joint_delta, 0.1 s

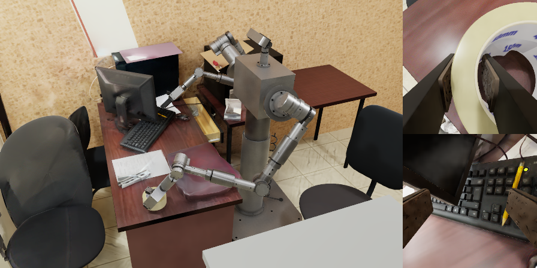R joints 62 -121 -61 -132 35 58 6, 365 -450 133, 77 -1 -64, -36 -83 -43, 78. L joints 51 97 -86 -75 -31 72 20, 634 254 44, 38 -39 -84, -72 -69 0, 24. Camera 815 1476 1264, -28 -78 -56, -94 34 0

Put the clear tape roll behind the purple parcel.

L501501501503501497503476
